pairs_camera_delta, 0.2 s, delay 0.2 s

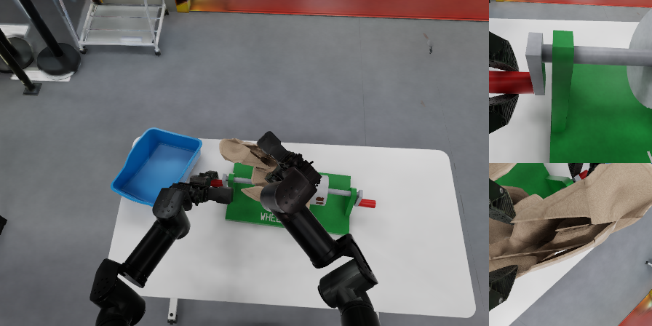R 102 15 1257, -17 -3 99, 70 -71 10, 53. L -103 69 1432, 29 -9 95, -9 99 12, 27. Camera 1354, -2 -45 -89

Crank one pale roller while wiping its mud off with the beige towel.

R: position x=-6 y=+7 z=+5 rotation rx=-1.2 ry=-0.4 rz=-0.1 grip=-39 | L: position x=-6 y=+25 z=-25 rotation rx=-0.8 ry=-0.1 rz=+0.1 grip=-27
